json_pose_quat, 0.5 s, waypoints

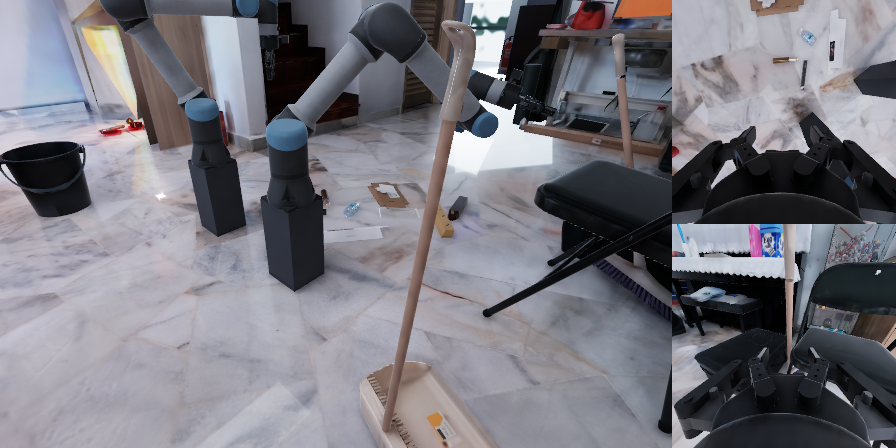R 630 -756 542, 23 -94 -26, -96 -26 10, 62. L 326 251 588, -3 4 -100, -66 -75 0, 85. Camera -615 -1039 770, 62 60 -49, 69 -72 0
{"right": {"position": [0.630, -0.756, 0.542], "rotation": [0.399, 0.647, -0.460, 0.458], "gripper": 0.062}, "left": {"position": [0.326, 0.251, 0.588], "rotation": [0.011, -0.934, 0.355, 0.021], "gripper": 0.085}}

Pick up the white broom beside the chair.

{"right": {"position": [0.663, -0.865, 0.537], "rotation": [0.452, 0.596, -0.408, 0.524]}}
